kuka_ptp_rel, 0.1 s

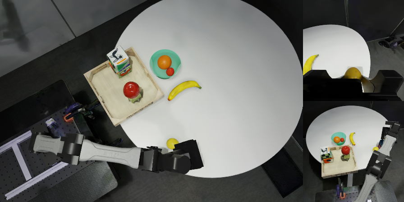R joints -37 140 126 -24 -18 -14, 532 -351 167, 78 -20 -59, -25 -97 0, 52. Camera 394 -290 1123, 11 21 -97, 87 -49 -1

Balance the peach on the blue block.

PTP_REL {A1 0.19, A2 -0.04, A3 -0.91, A4 0.98, A5 0.14, A6 0.12}
GRIP(47.1)
